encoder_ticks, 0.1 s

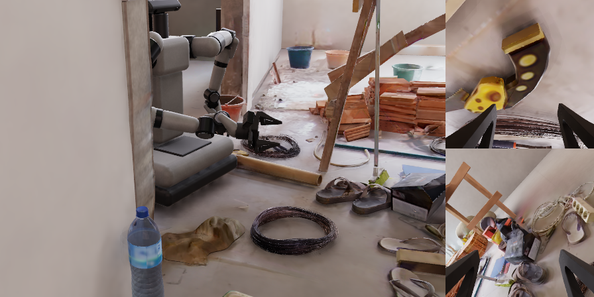R joints -26 52 -48 -111 94 -22 3, 566 -121 372, 92 39 -2, 26 -64 -73, 75. L joints -4 98 -93 -103 -49 29 11, -18 451 75, 20 16 -97, -83 54 -8, 59. Camera 1239 -1474 866, -52 79 -34, 84 55 0
1756,2640,1503,782,3120,1793,2080,75,2000,3164,994,874,1495,2376,2176,59

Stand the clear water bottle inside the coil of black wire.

1756,2640,1503,782,3120,1793,2080,76,1955,3245,970,817,1467,2362,2158,60
